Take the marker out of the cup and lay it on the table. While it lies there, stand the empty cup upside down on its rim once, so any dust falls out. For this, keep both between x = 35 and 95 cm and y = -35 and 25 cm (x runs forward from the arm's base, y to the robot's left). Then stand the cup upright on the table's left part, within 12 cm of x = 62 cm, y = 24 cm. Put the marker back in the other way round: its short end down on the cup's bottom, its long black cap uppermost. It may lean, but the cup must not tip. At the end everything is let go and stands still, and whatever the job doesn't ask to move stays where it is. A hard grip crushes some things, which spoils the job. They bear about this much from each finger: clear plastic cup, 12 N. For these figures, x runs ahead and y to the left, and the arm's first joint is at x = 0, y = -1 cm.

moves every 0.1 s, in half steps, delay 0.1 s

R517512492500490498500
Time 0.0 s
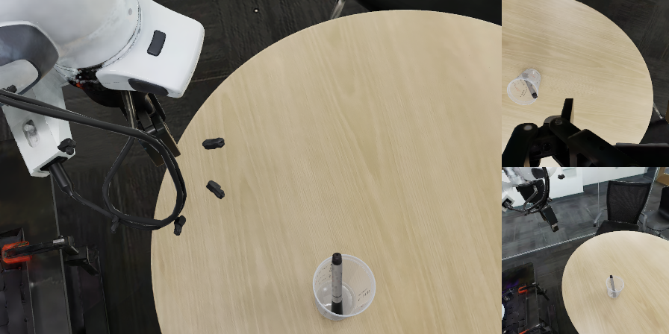C568 R472672333510599509455497589089e361581274

R532526485502480498500
R563548471503462494500
R587568458503448492500
R604586451505436491500
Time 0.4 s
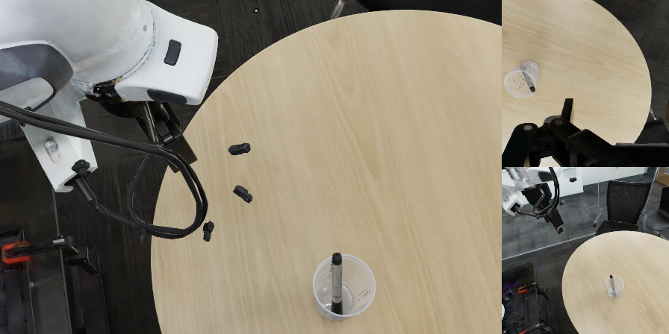C568 R476675331511599511446497584089e365580274

R612594450505428491500
R619598451505426491500
R623594457507424493500
R628590460509424493460
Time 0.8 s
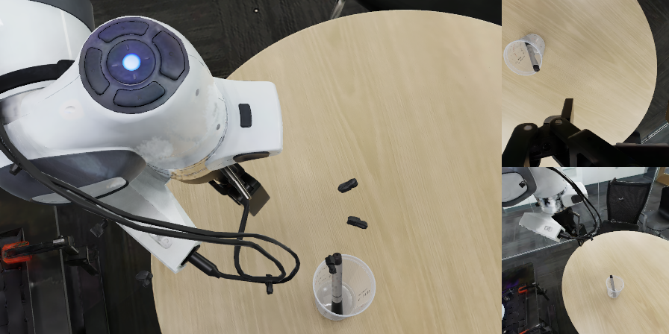C568 R489686323511598516424498565089e378577276

R634590461509424493460
R638592461509424493460
R640594459509424493468
R640596459509422495478
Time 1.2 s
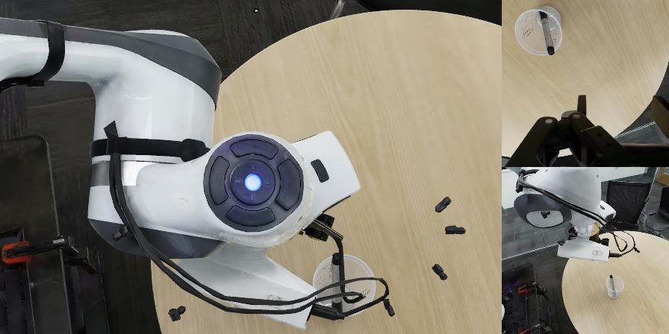C568 R507700314506597525405498530061e402578283

R635596457510422497488
R626598461510426499500
R614600462512428500500
R582592481510442503500
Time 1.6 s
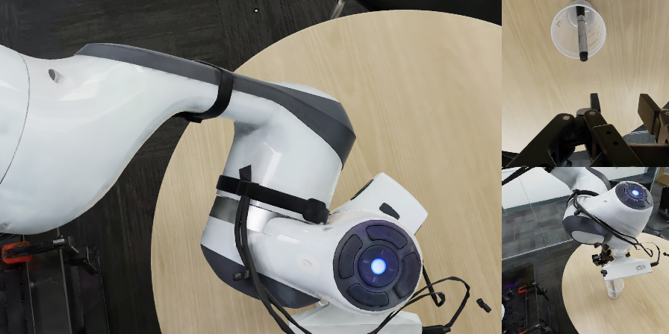C568 R524714307498596529400500494044e424587292

R554580497510454503500
R533552508510472501500
R520522513508482501500
R512500513508490501500
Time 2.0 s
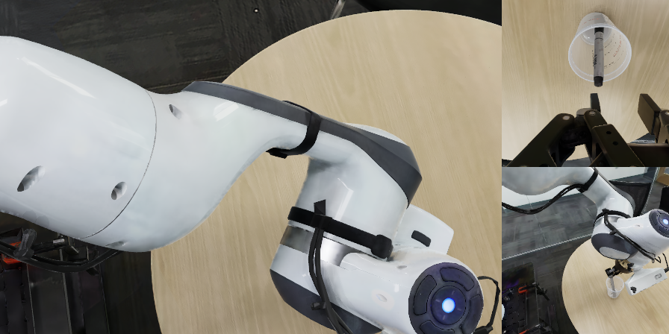C568 R531727304491595529404499473044e438597294

R508488511508494501500
R505488509508496499500
R503490508508496499500
R501494506506498501500
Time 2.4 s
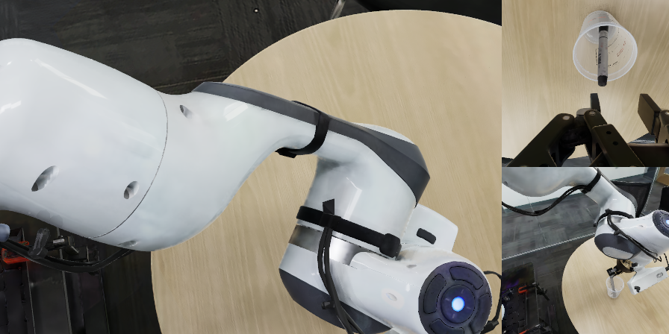C568 R532727305490595530404499471044e440598294

R499496504
hold
hold
hold
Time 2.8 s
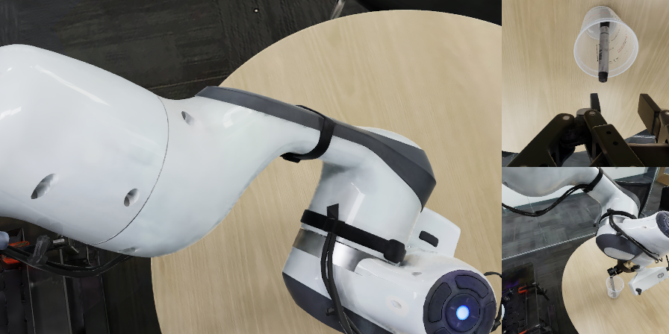C568 R532726305489594533405499470044e440598293

hold
hold
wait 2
R499530508500506500500
R497558521500514500500
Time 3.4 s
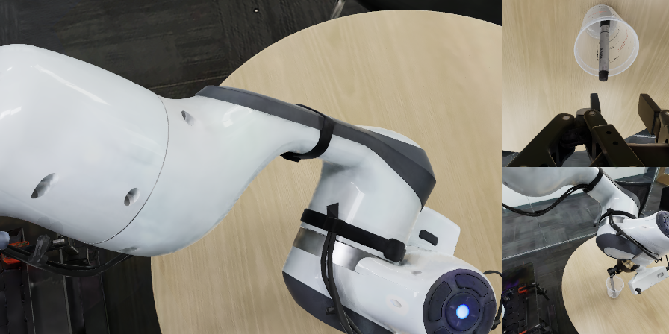C568 R532726305489594533405499470044e440599294

R497564521498514498500
R497578521496516499500
R496574519495514497500
R498568518495514497500
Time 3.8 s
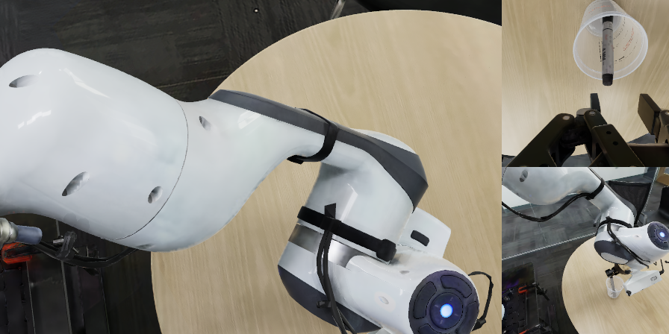C568 R531734309490593535403499475044e443601295

R499550510495512497500
R499542508495510497500
R501534504495508497500
R501530504495506497500
